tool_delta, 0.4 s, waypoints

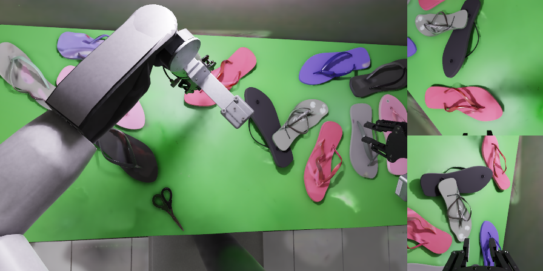R 473 610 51, -47 79 40, -17 -52 83, 29. L 99 665 172, 34 94 4, -66 27 -70, 29. Camera 848, 15 99 7, 99 -15 0

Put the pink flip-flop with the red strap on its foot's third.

R525536491522508542501 L496472531495493554501
